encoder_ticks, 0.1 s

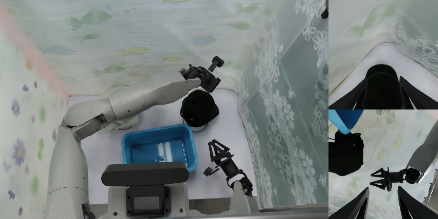R joints 47 -12 -17 127 110 22 -31, 339 -254 293, 86 50 8, -34 45 82, 46. L joints 69 9 -80 -82 100 49 -33, 608 -271 340, 31 -52 -80, -76 -64 12, 51. Camera 70 -33 1408, 36 -2 -93, -4 -100 0
2582,1907,1855,3496,3298,2293,1699,46,2829,2155,1135,1111,3187,2609,1677,51

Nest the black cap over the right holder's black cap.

done
